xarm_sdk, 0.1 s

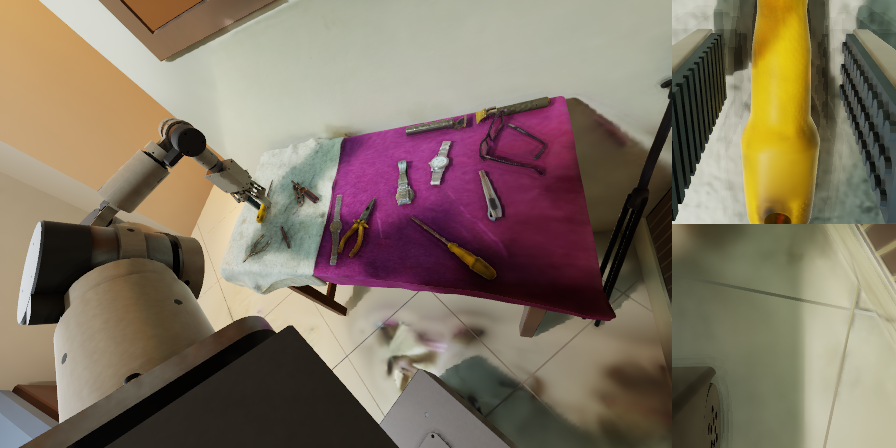R 335 -337 -271, 34 -2 -94, -1 -100 2, 76. L 339 763 23, 0 0 -100, 60 -80 0, 32. Base. Head 49 69. Camera 327 41 579, 12 62 -77, 62 -65 -43
right.set_servo_cartesian([335.0, -337.0, -270.9, 178.7, -19.9, 0.0])
right.set_gripper_position(850)
left.set_servo_cartesian([339.0, 762.7, 22.8, -179.7, -0.1, 36.6])
left.set_gripper_position(365)
base.move(0.0, 0.0, 0.0)
head.move(49.4, 69.1)

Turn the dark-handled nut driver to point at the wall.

right.set_servo_cartesian([334.7, -337.2, -270.9, 178.6, -19.8, 0.0])
left.set_servo_cartesian([338.8, 762.5, 23.0, -179.8, -0.1, 36.6])
left.set_gripper_position(376)
